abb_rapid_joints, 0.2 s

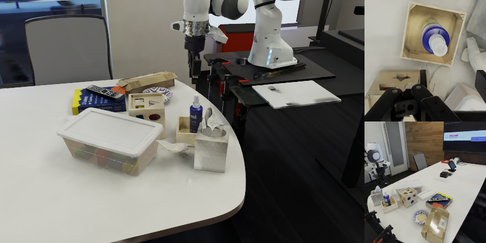R joints 33 10 -1 -143 0 154 38, 410 253 265, 1 2 -100, 13 99 2, 58. Camera 746 1370 786, -22 -83 -52, -97 25 1
MoveAbsJ [32.7,10.0,-1.2,-142.8,0.0,154.3,37.6], vmax, fine, tool0;
g_MoveTo 58.0;

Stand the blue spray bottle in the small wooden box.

MoveAbsJ [32.8,8.7,-1.4,-143.6,-0.7,152.2,37.8], vmax, fine, tool0;
g_MoveTo 58.4;
